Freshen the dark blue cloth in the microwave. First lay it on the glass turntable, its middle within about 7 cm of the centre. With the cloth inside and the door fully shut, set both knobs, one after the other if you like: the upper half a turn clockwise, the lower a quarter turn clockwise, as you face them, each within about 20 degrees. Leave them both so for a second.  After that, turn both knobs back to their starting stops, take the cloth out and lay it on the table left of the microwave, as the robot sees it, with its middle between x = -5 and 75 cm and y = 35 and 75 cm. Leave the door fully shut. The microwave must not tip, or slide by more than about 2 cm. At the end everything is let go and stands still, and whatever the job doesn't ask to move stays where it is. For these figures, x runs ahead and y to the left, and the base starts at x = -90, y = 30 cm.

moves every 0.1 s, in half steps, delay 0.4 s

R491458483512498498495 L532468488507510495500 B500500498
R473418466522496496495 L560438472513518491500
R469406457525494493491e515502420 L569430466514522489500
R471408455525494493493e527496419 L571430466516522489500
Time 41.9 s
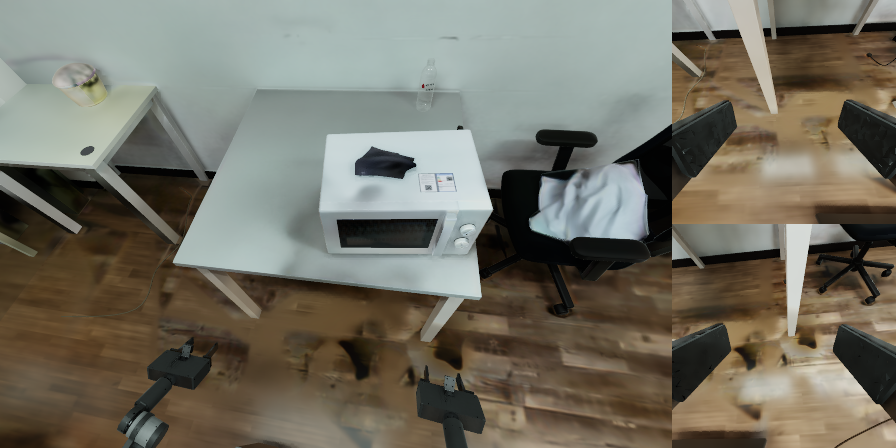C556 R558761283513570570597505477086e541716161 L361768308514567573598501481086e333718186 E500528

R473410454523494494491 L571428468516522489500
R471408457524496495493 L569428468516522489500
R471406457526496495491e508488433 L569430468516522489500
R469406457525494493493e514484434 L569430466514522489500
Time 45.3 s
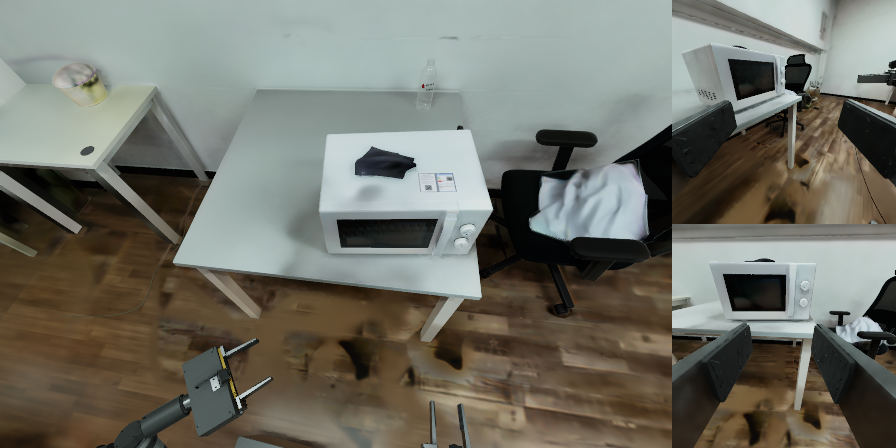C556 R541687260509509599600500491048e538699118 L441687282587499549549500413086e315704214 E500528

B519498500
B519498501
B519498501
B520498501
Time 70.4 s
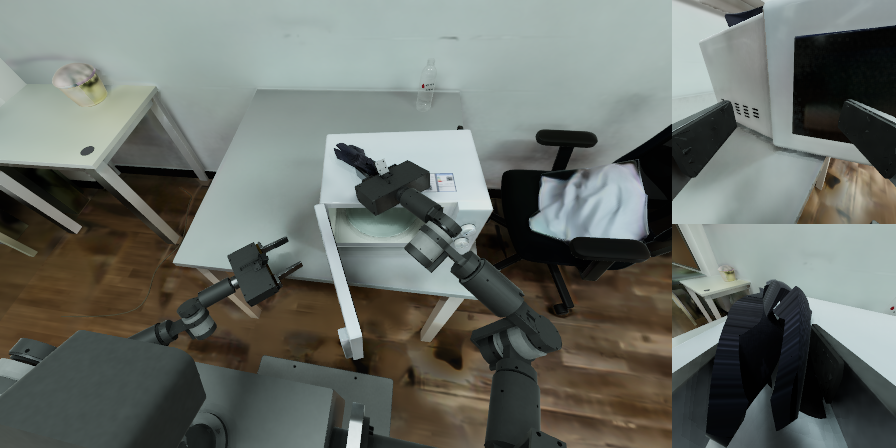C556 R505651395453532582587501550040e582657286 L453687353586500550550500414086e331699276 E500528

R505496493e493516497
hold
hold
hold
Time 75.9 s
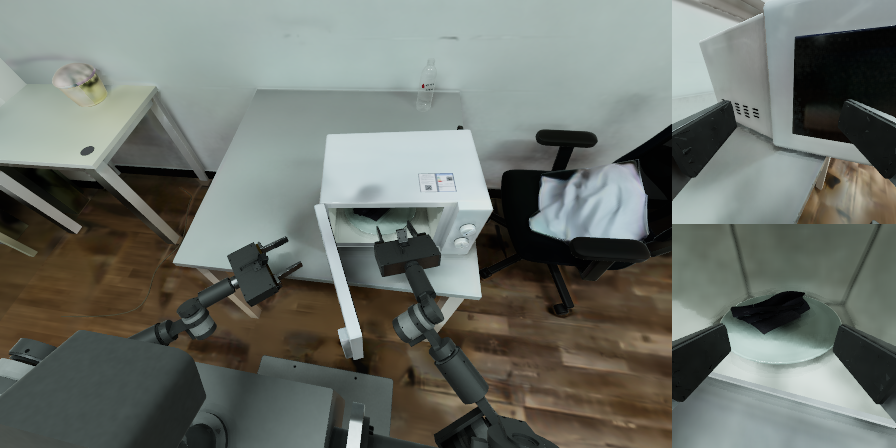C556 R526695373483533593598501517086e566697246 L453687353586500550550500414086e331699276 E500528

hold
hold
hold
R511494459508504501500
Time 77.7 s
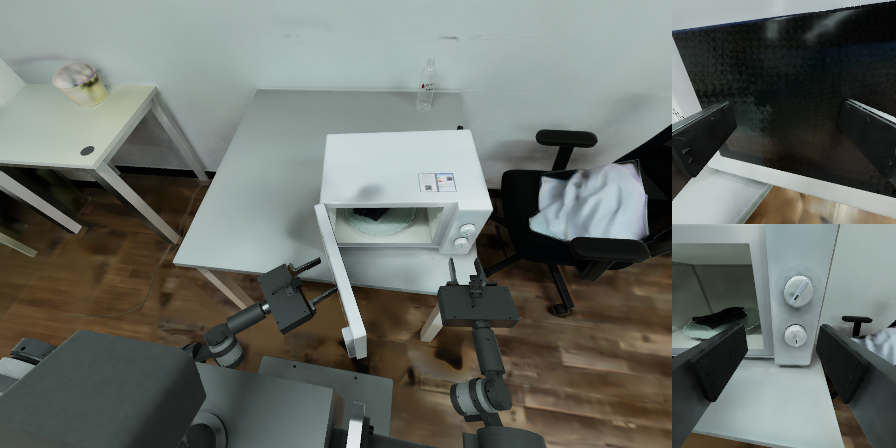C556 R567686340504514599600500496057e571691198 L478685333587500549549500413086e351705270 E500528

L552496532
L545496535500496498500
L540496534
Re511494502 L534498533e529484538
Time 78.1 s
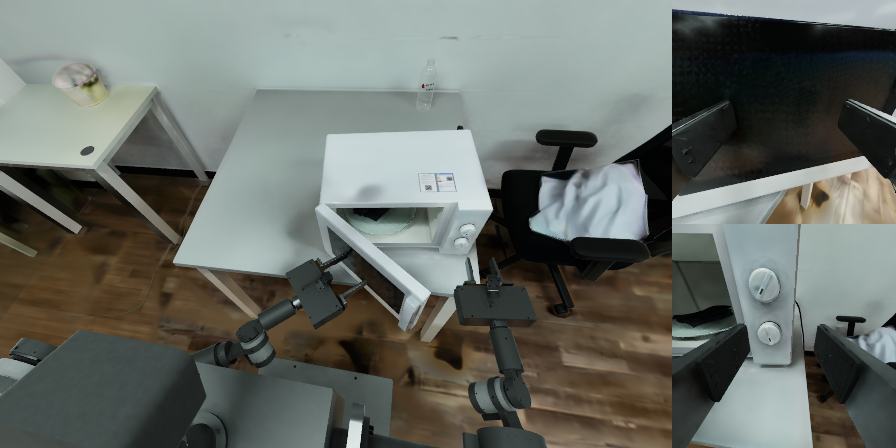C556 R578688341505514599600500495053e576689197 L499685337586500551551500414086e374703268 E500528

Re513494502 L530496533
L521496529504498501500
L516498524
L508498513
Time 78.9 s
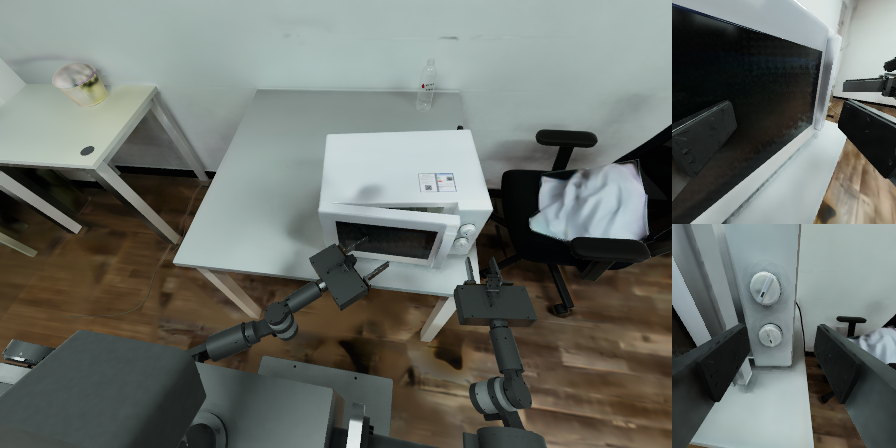C556 R578687341505513599600500495053e577689197 L512685349585500553553499415086e387697279 E500528

hold
R463504510
R426512519
R435508525
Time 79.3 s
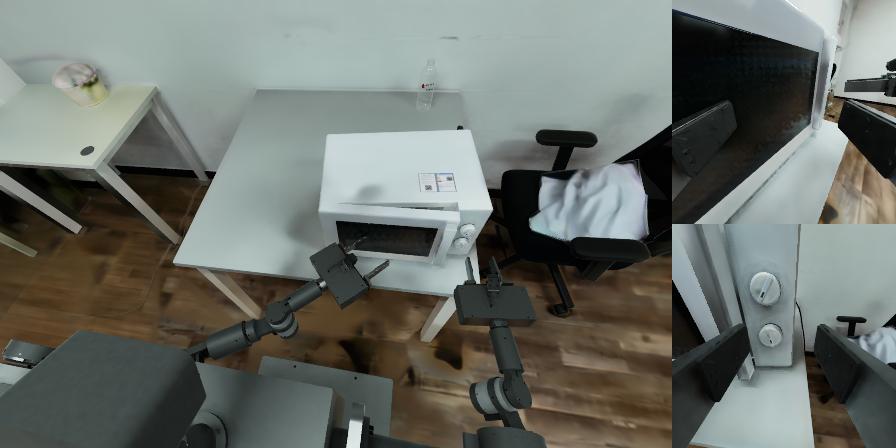C556 R578687341505513599600501495053e577689198 L512685350585499553553500415086e387697280 E500528

R461504531
R483500531
R495500529
R502498524
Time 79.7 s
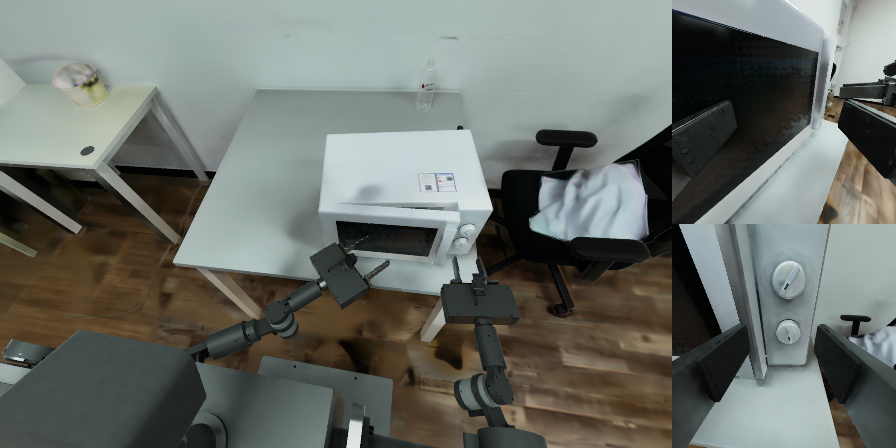C556 R570689343505514599600500495053e573692200 L513685350585499553553500415086e387697280 E500528

R501498520
R501500518
R503498518
R503498518
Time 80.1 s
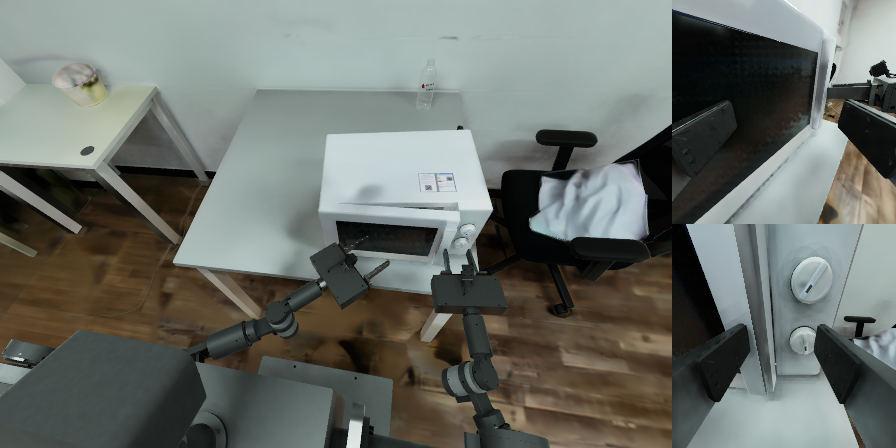C556 R565689349505513599600501495053e570695207 L513685350585499553553500415086e387697280 E500528

R503498520
R512492498
R518486475
R532480472506500499500
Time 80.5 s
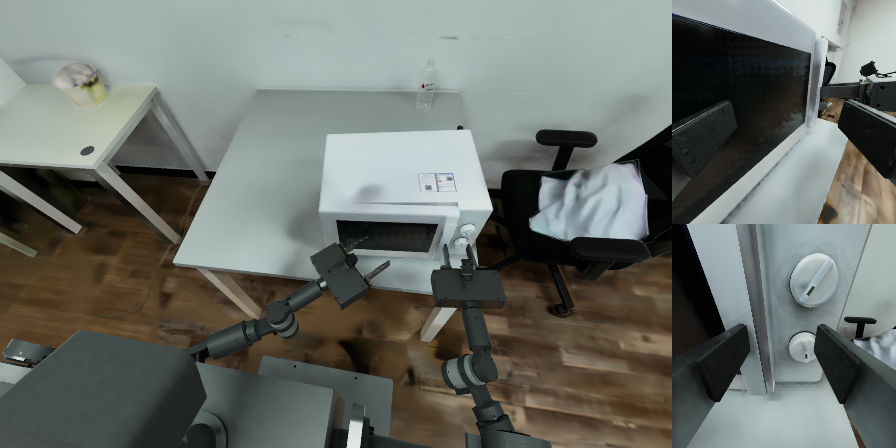C556 R566689353505513599600500495053e572696211 L513685350585499553553500415086e387697280 E500528

R541474479510500498500
R546468482512500500500
R548468482514500500500
R527482489508500499500
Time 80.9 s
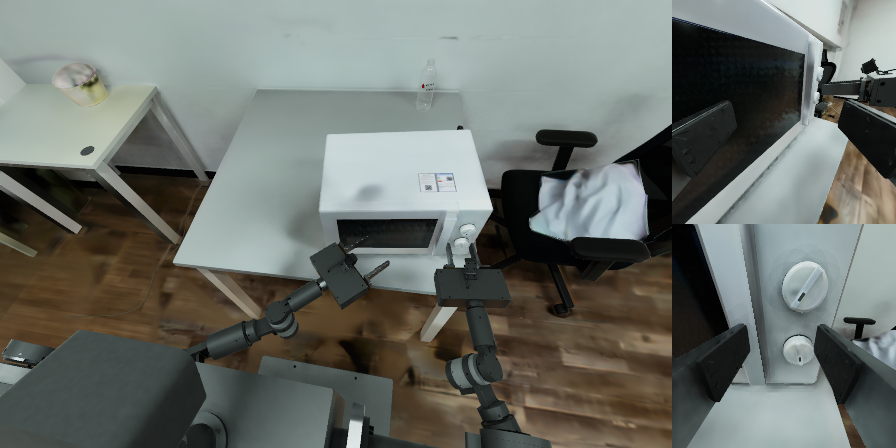C556 R569687352504512599600500496053e574695210 L512685350585499553553500415086e387697280 E500528

R506496497
hold
hold
hold
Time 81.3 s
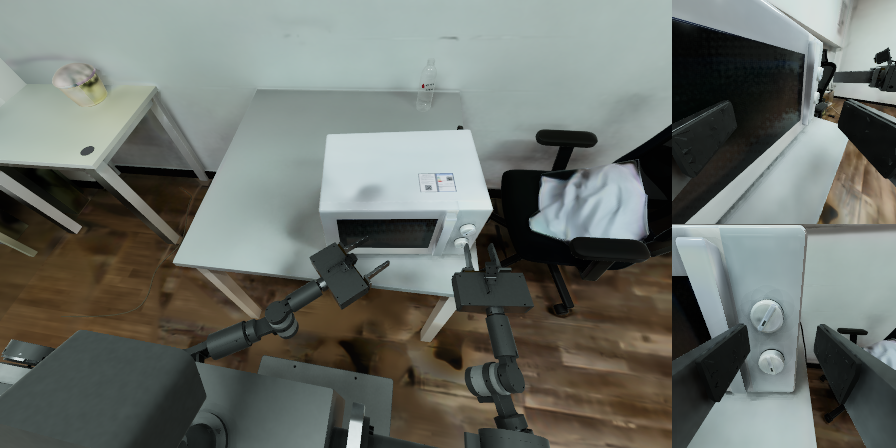C556 R578681348504503600600500496053e574693205 L513685350585499553553500415086e386697280 E500528

R491498516502500502500 L454502482
R481494532504502501500 L408504461
R478492536504500499500 L390516463
R480492536504500499500 L387516471
R487494533 L386518488
R493496532 L386522498
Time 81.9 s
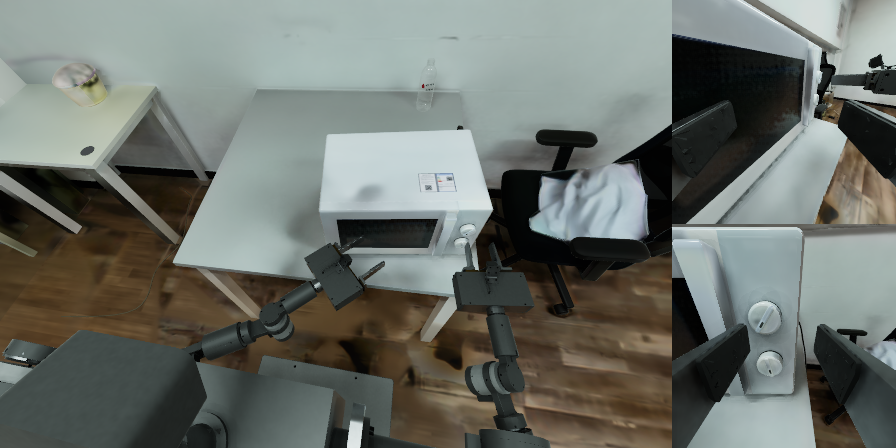C556 R577681350505502600600501495053e573694206 L506684347585498553553500415086e380699280 E500528

R497498529 L385520504e403500456
R499498527 L383522506e405494448
R498498514 L386522508
R501498504 L386522508500502502500
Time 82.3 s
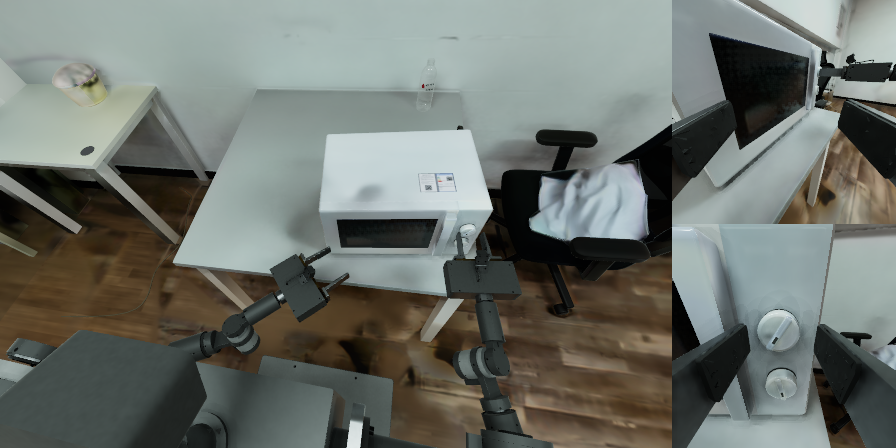C556 R574680357505500600600501495053e570698214 L483687343585499553553500415086e356703277 E500528

L434514504
L484504499
hold
hold
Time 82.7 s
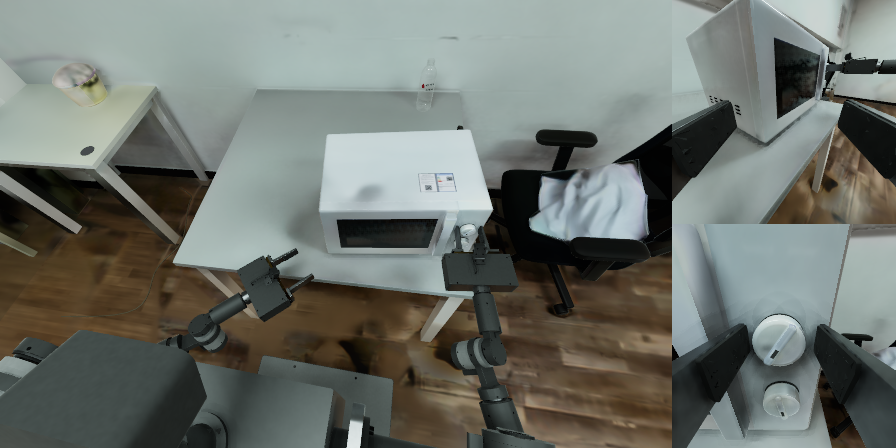C556 R573680361505500600600500495053e570698218 L458691345585499553553500415086e338702268 E500528

hold
hold
R498500500502500500495
R498500500502500500495
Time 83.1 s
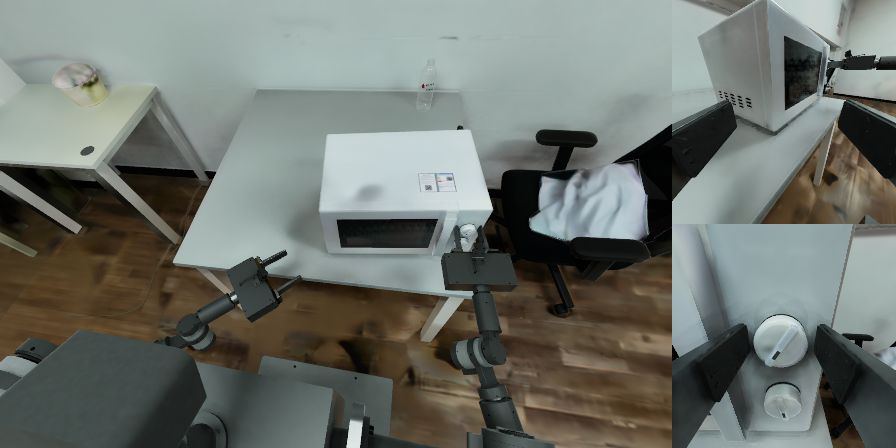C556 R573680361505500600600500495053e570698219 L453692345585500553553500415086e333701263 E500528

R500498500500500500492
R500498500500500500492
R500500500500500500492
R500500500500500500492
R500500500500500500492
R500498500500500500492
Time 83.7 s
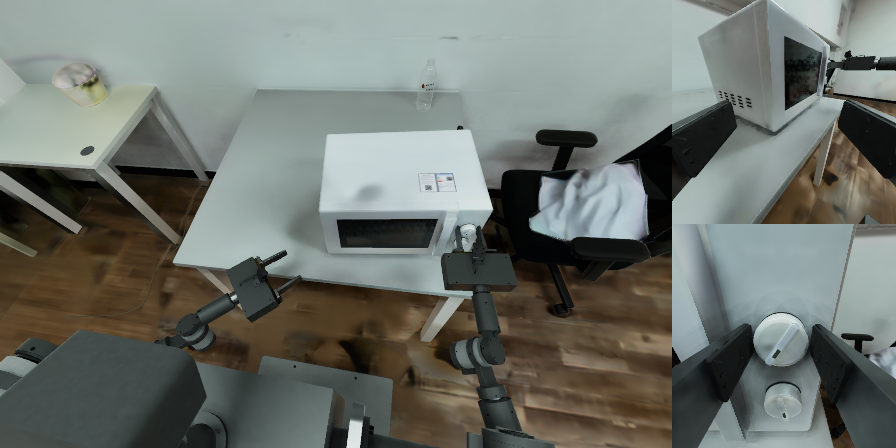C556 R573680361505500600600500495045e570698219 L453692345585500553553500415086e333701263 E500528

R500500500500500500495
R500500500500500500495
R500500500502500544506
R500500500506500590500
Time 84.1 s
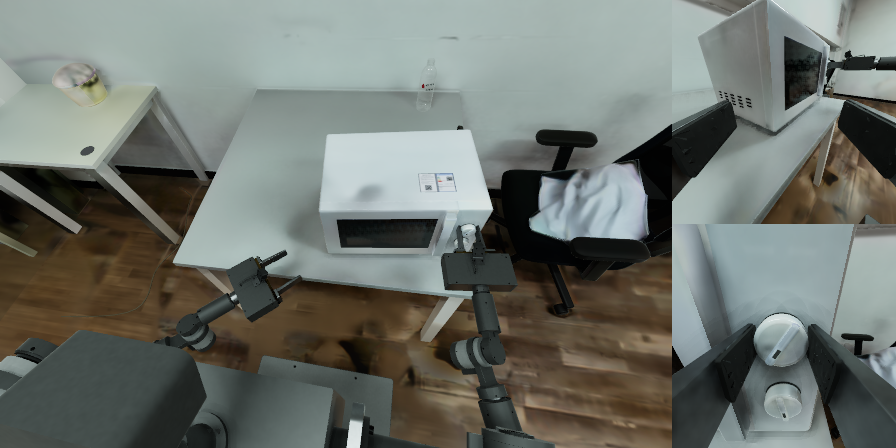C556 R573680361505500600600500495039e570698219 L453692345585500553553500415086e333701263 E500528

R500500500506500605500
R500500500504500605500
R500500500504500603500
R500500500506500603500
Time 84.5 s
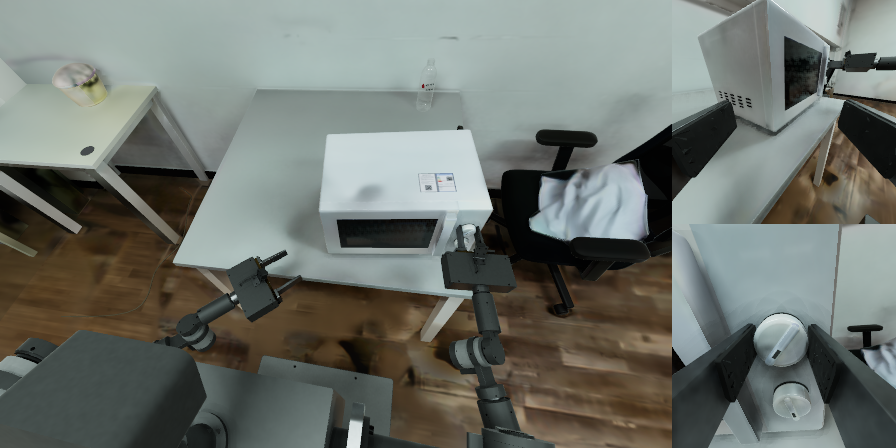C556 R573680361505500600597523495039e568699219 L453692345585500553553500415086e333701263 E500528

R500500500506500605500
R500500500506500605500
R500500500506500605500
R498498500504500605500
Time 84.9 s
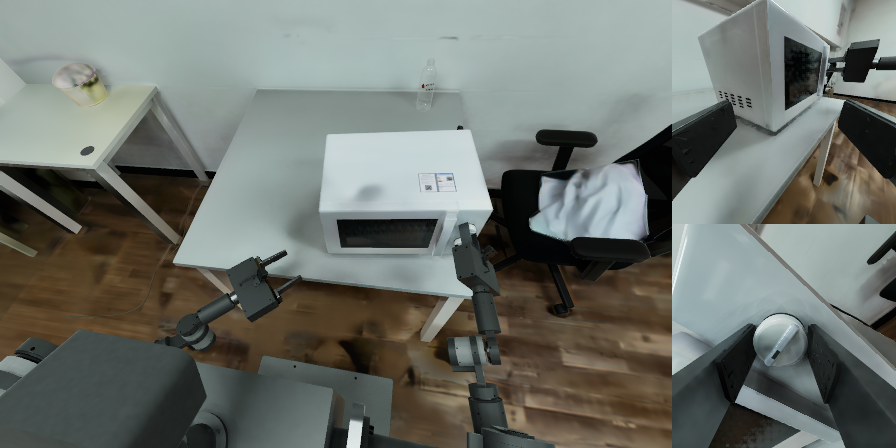C556 R573680361505500600553585497039e559701220 L453692345585500553553500415086e333701263 E500528

R500498500504500603500
R500500500506500603500
R500500500506500605500
R500498500506500605500
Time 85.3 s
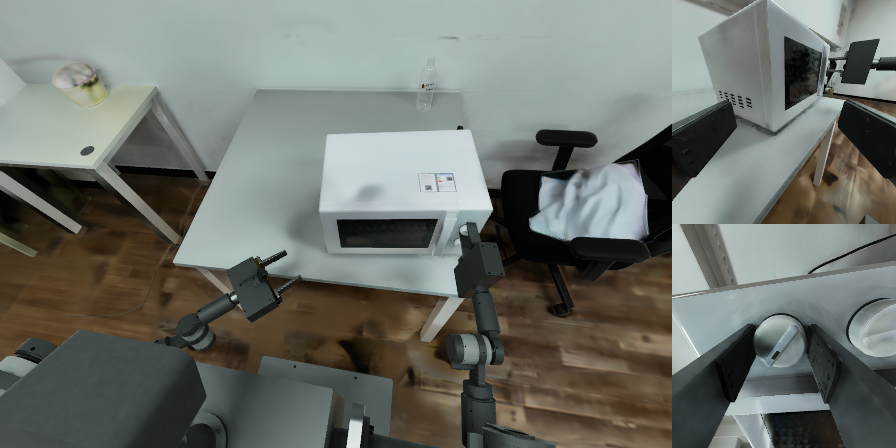C556 R573679361505500600477597502039e549703223 L452692345585500553553500415086e333701263 E500528

R500500502506500603500
R500500502506500603500e465494522
R500498500502500559500e491498508
R498500500500500512500
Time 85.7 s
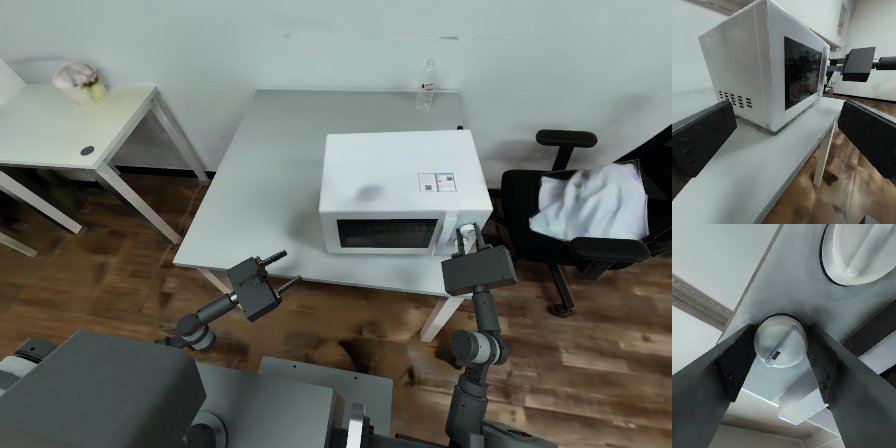C556 R573679361505500600415552504039e537703229 L452692345585500553553500415086e333701263 E500528

R500500500500500500514
R500498500500500500514
R500500500500500500505
hold
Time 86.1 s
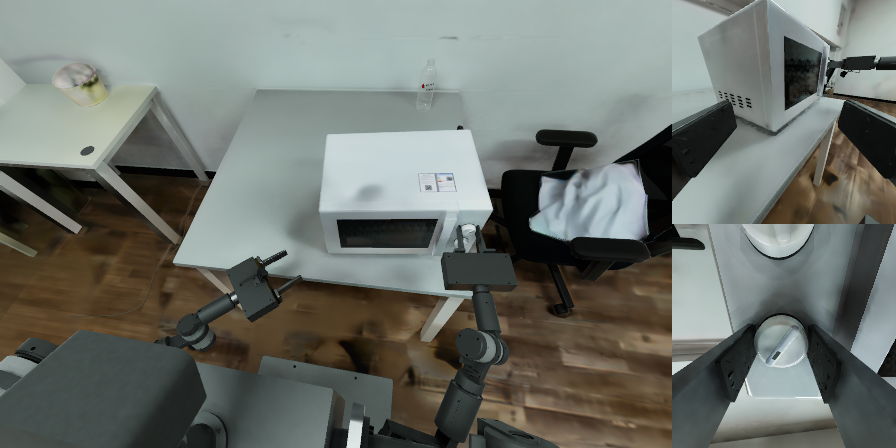C556 R573679361505500600400500505039e530702233 L453692345585500553553500415086e333701264 E500528

hold
hold
hold
hold
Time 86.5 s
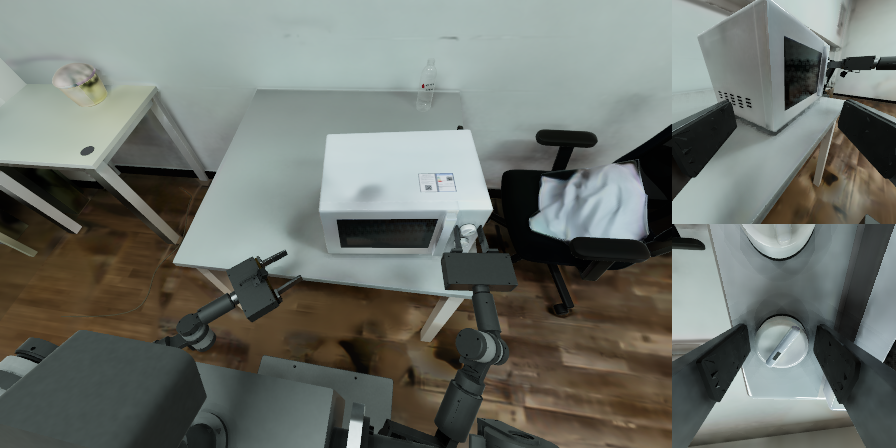C556 R573680361505500600400500505052e531702232 L453692345585500553553500415086e333701264 E500528

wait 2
R500520490
R500544480
R501552484e539506444
R501550492e548504451
R500544502
R502538510
R502534514
R500532514
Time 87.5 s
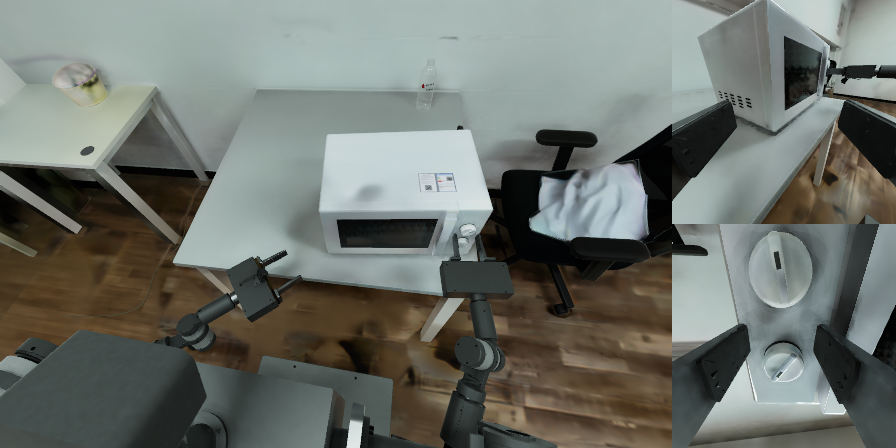C556 R574688359505500600400499505052e535703225 L453692345585500553553500415086e333701263 E500528

R501518508e527500493
R500504502e517500495
hold
hold
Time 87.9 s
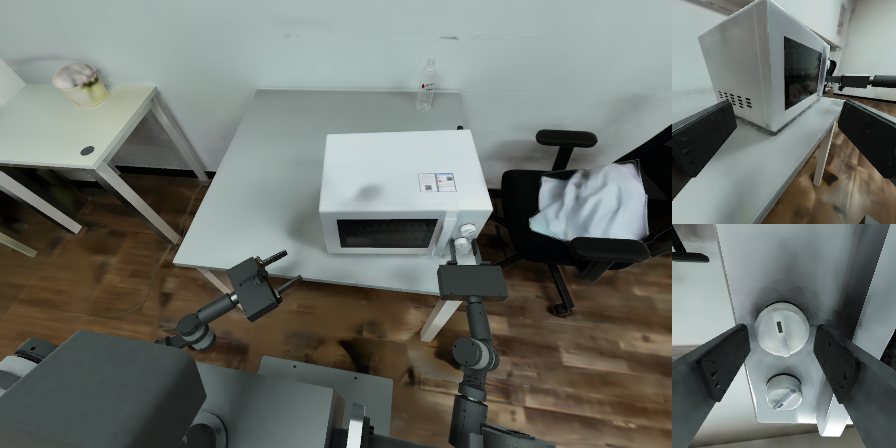C556 R574696361505500600400499505052e541703222 L453692345585500553553500415086e333701264 E500528

hold
R500500500500500500495
R500500500500500500495
R500500500500500500492
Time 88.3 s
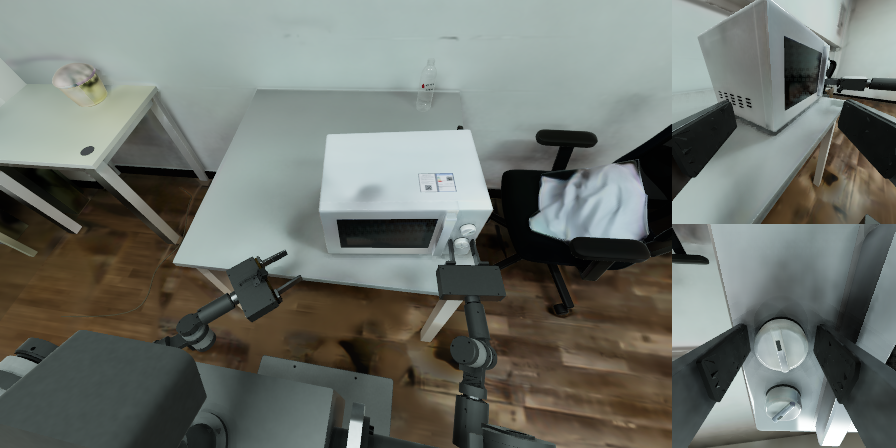C556 R574698361505500600400499505052e544703222 L453692345585500553553500415086e333701263 E500528

R500500500500500500492
R500500500500500500492
R500498500500500500492
R502500500500500500492
R500500500500500500492
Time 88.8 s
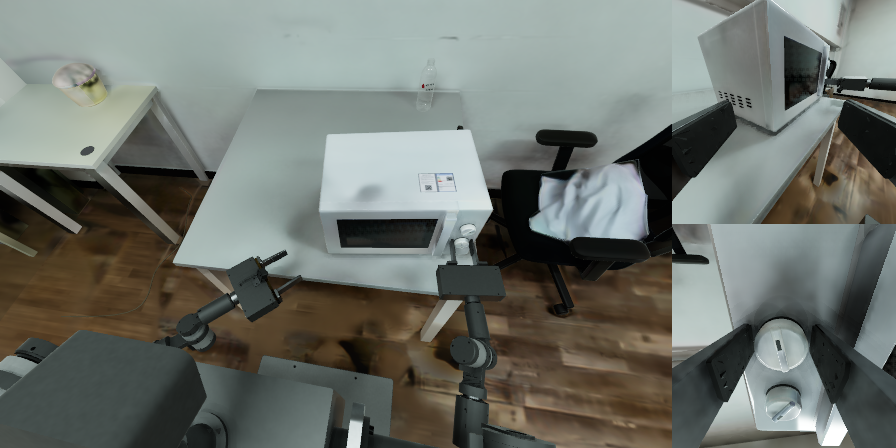C556 R574698361505500600400499505044e544703222 L453692345585500553553500415086e333701263 E500528

R500498500500500500495
R500500500500500500495
R500500500502500544506
R500500500506500590500
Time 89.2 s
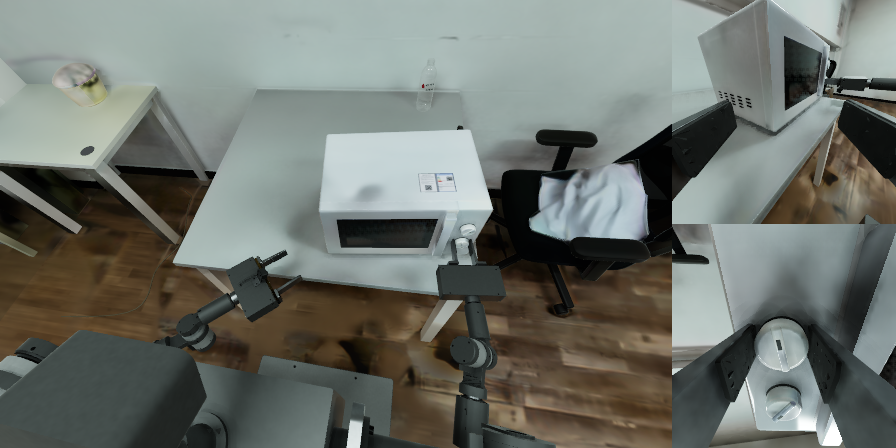C556 R574698361505500600400499505039e543703222 L453692345585500553553500415086e333701263 E500528

R500500500506500603500
R500498500506500603500
R500498500504500603500e467496520
R500500500504500603500e476496516
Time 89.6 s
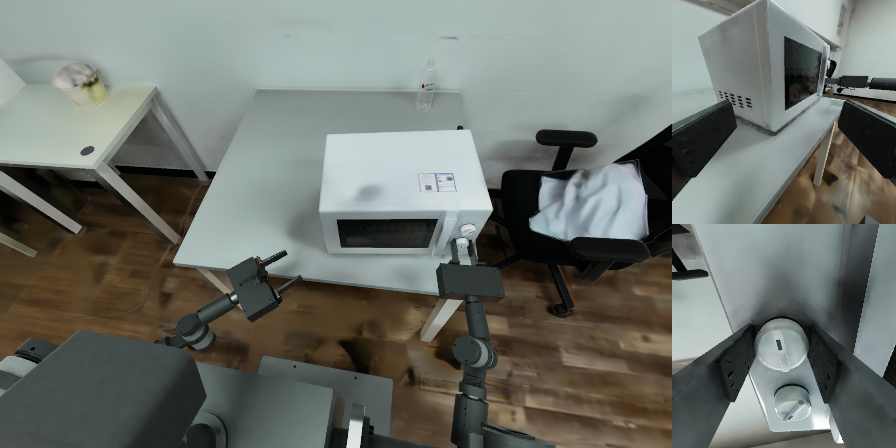C556 R574698361505500600403477505039e541703223 L453692345585500553553500415086e333701263 E500528

R500500500505500601500
R500500500506500603500
R500498500504500556500
R500498500500500512500e504500497
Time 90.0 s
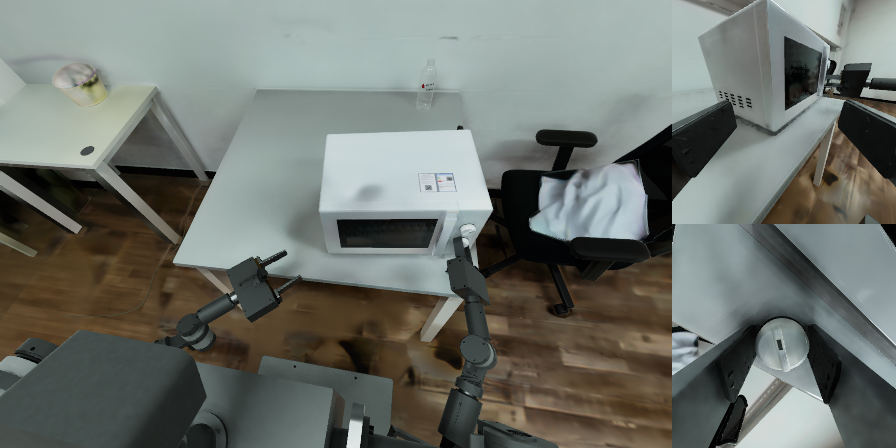C556 R573698361505500600449414503039e532703228 L453692345585500553553500415086e333701263 E500528

R500500500500500500514e509502492
R502500500500500500510
hold
hold
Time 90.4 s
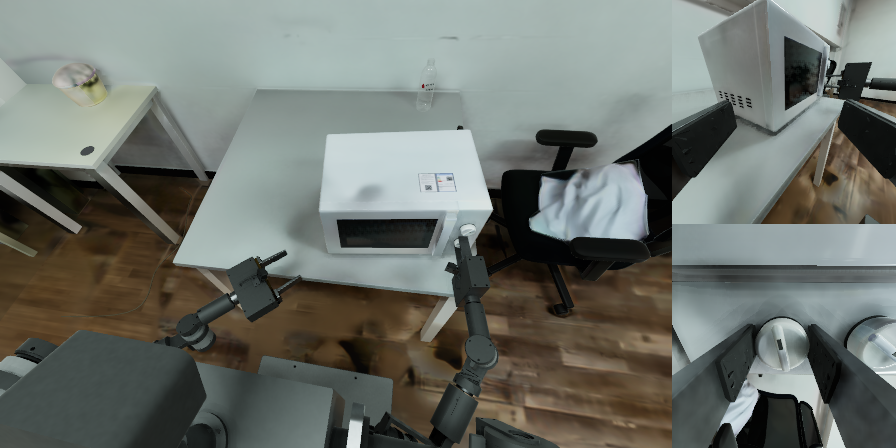C556 R573698361504500600501400500039e526702232 L453692345585500553553500415086e333701263 E500528

hold
hold
hold
hold
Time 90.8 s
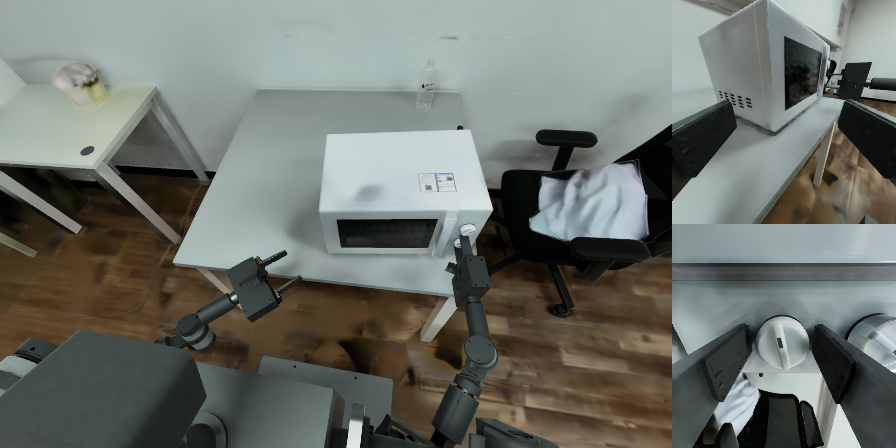C556 R573698361505500600501400500049e527702231 L453692345585500553553500415086e333701263 E500528

hold
hold
hold
hold
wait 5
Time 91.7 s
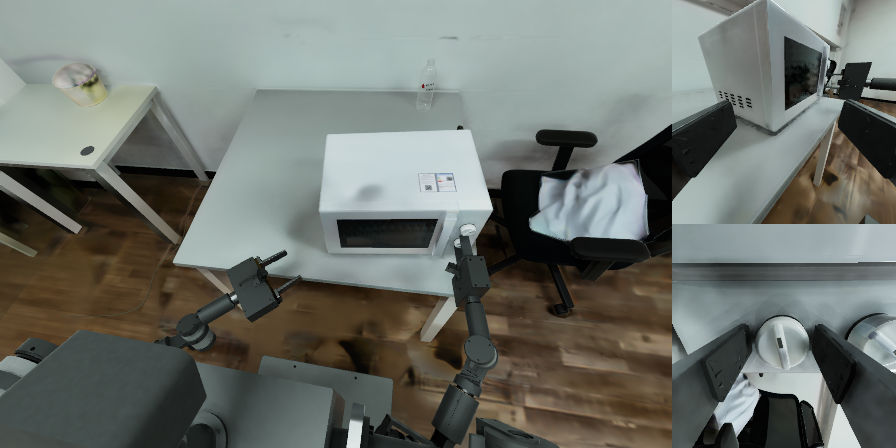C556 R573698361505500600501400500049e527702231 L453692345585500553553500415086e333701263 E500528

hold
hold
hold
hold
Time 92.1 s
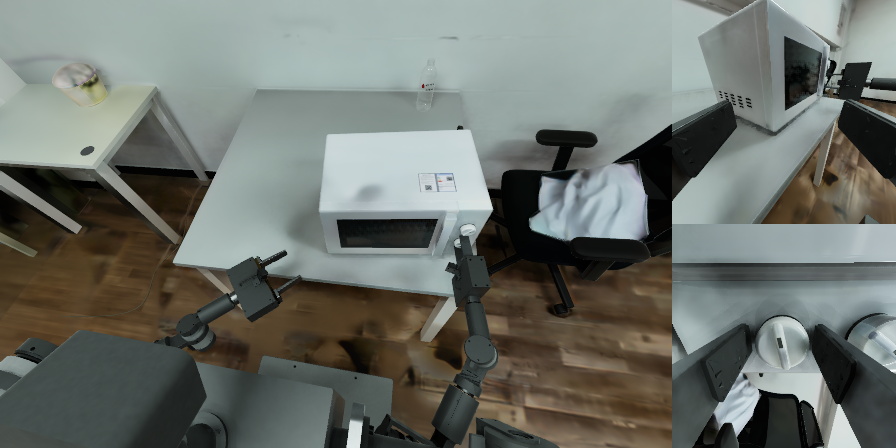C556 R573698361505500600501400500049e527702231 L453692345585500553553500415086e333701263 E500528

R500500500500500500495
R500500500500500498495
R500500500500500498492
R500500500500500500492
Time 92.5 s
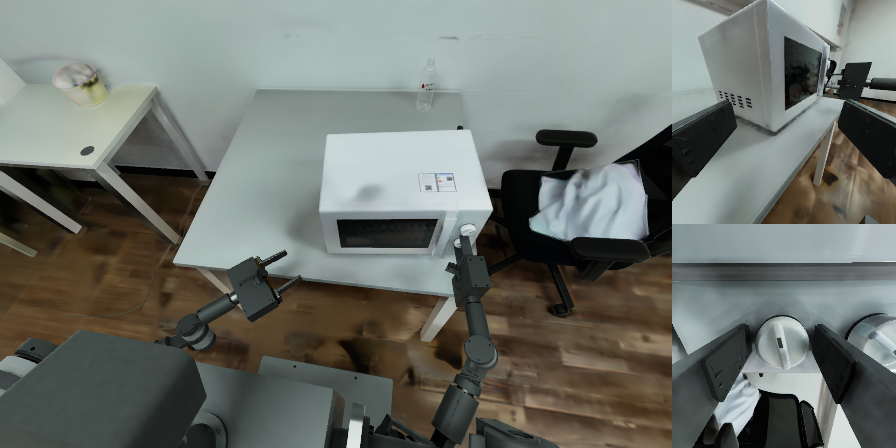C556 R573698361505500600501400500049e527702231 L453692345585500553553500415086e333701263 E500528

R500500500500500500492
R500500500500500500492
R500500500500500500492
R500500500500500500495
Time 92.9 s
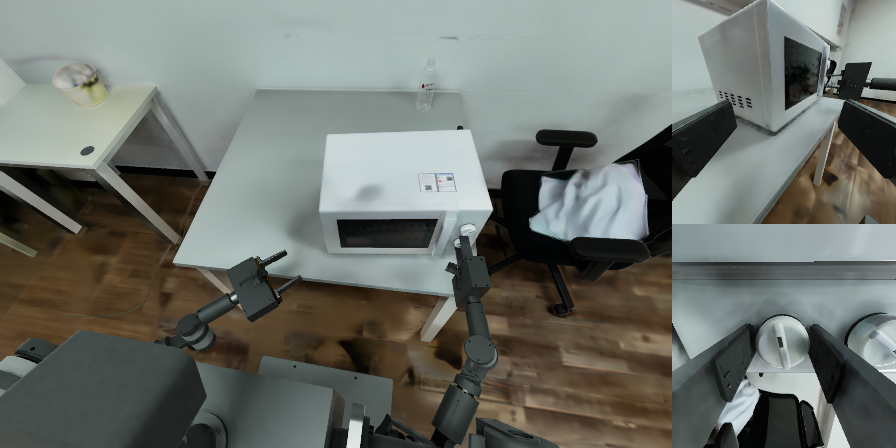C556 R574698361505500600501400500041e527702231 L453692345585500553553500415086e333701263 E500528

R500500500500500500495
R500498500498500454506
R498498500496500407500
R500500500496500395500
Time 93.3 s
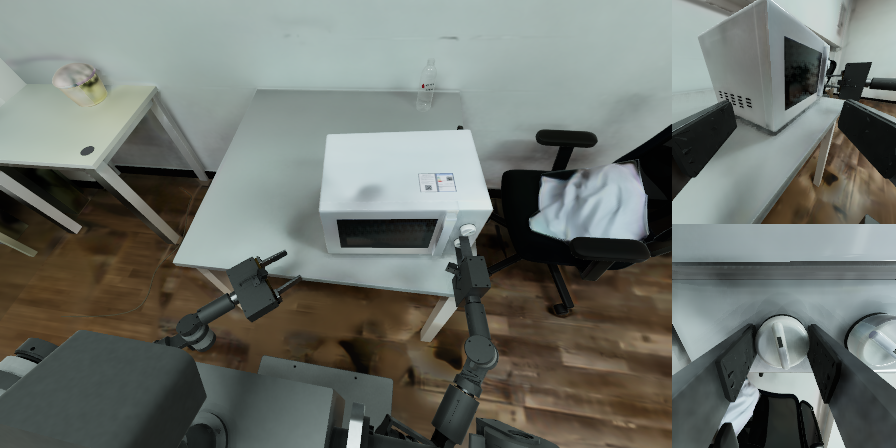C556 R574698361505500600501400500039e528702231 L453692345585500553553500415086e333701263 E500528

R500502500494500395500e572506457
R502500500494500394500e572502461
R502500498495500391500
R500502498495500393500
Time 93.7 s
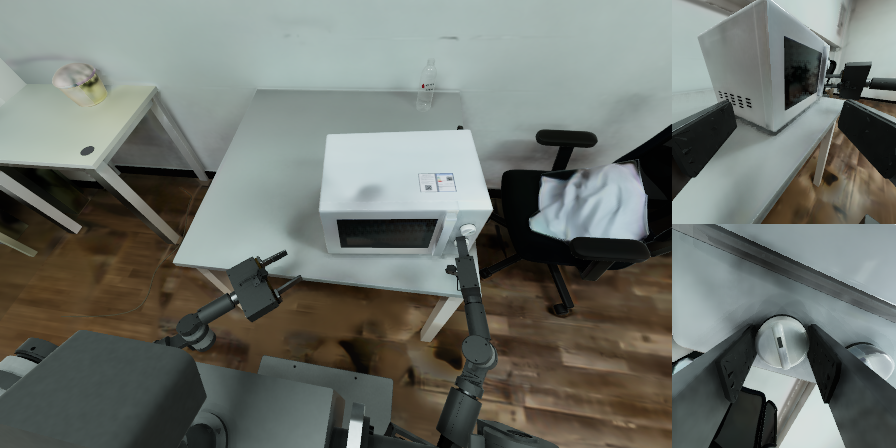C556 R574698361505500600457410502039e533703228 L453692345585500553553500415086e333701264 E500528

R502500500495500393500
R502500500498500440500
R502500500500500486500
R500500500500500498514
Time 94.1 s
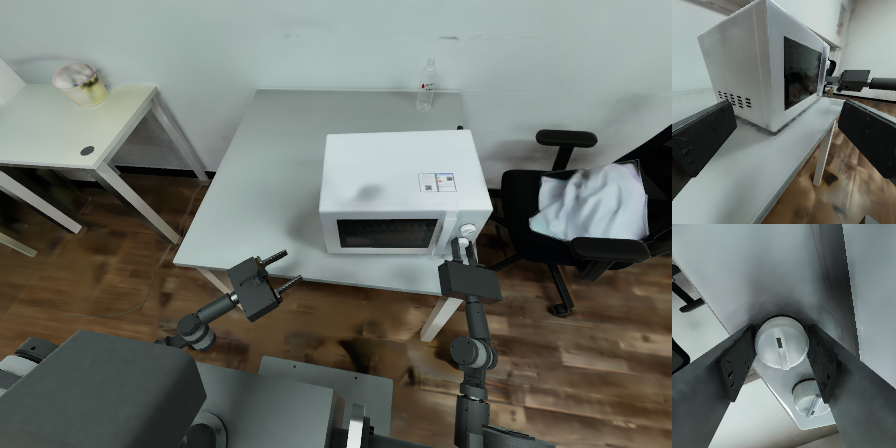C556 R574698361505500600405468505039e545703221 L453692345585500553553500415086e333701264 E500528

R500498500500500498514
R500500500500500500505
hold
hold
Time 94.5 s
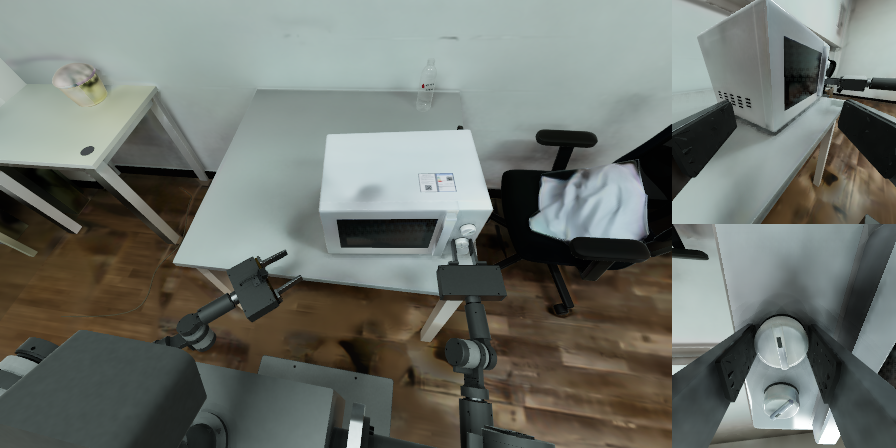C556 R574697361505500600400504505043e550703219 L453692345585500553553500415086e333701264 E500528

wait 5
R498476490501500504500
R499454480501500506500
R499450484499500506500
R499454494499500506500
R499458504
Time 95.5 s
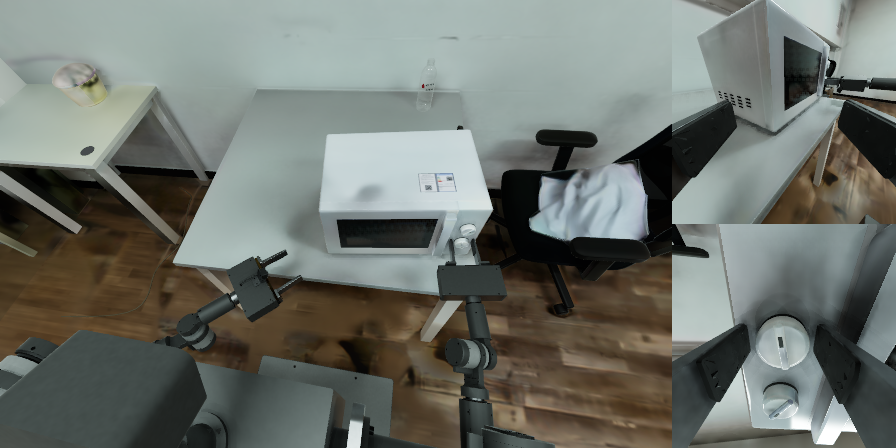C556 R574697361505500600400504505052e549703219 L453692345585500553553500415086e333701264 E500528

R500462510
R500464512
R500466514
R499480508
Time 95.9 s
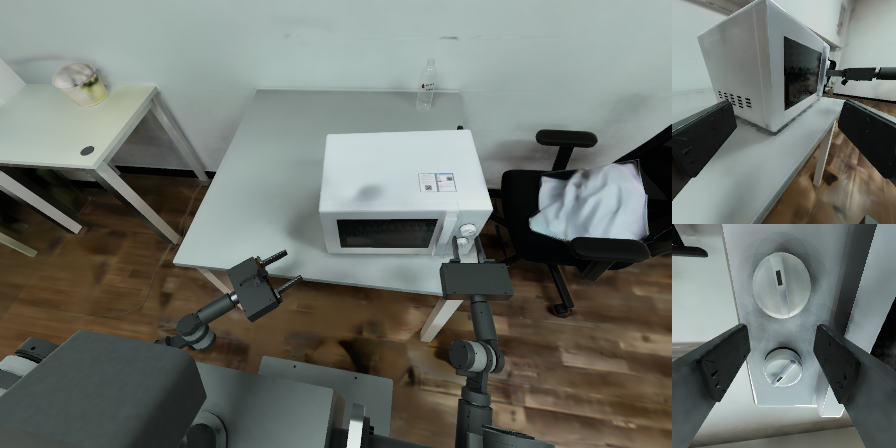C556 R574687359505500600400500505052e544703221 L453692345585500553553500415086e333701264 E500528

R500492502e510500500
Re511500494
hold
hold
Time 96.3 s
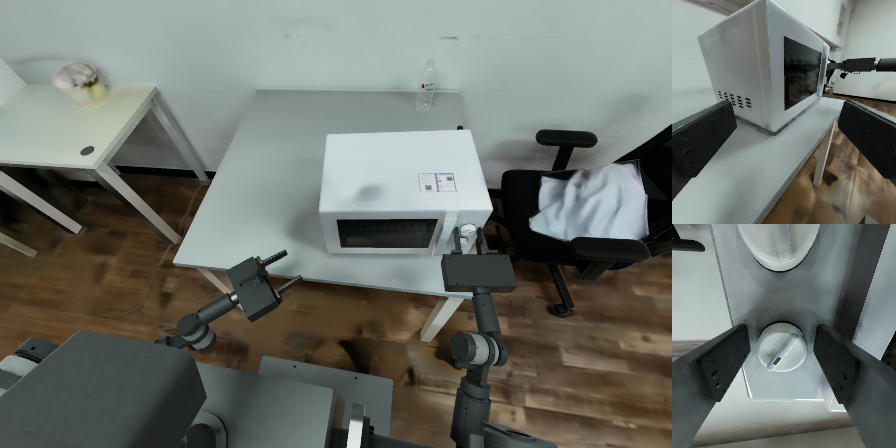C556 R573680361505500600400500505052e542704226 L453692345585500553553500415086e333701264 E500528

hold
R500500500500500500495
R500500500500500500495
R500500500500500500492
